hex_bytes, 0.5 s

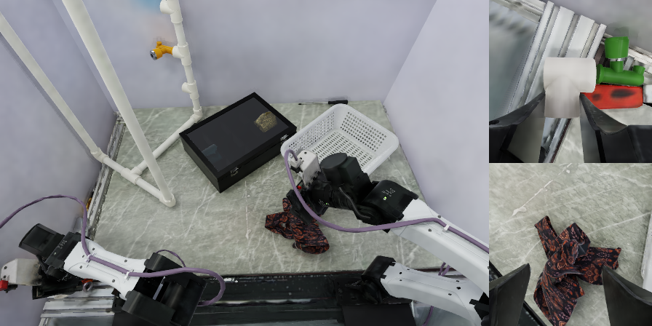R 135 665 341, -56 68 48, 64 -1 77, 74. L -476 765 152, -61 75 -24, -39 -2 92, 33. Camera 851, -2 82 57, 100 2 0

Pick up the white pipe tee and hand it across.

8008008008008008002656EFA5063C54A8A1AF6CDD
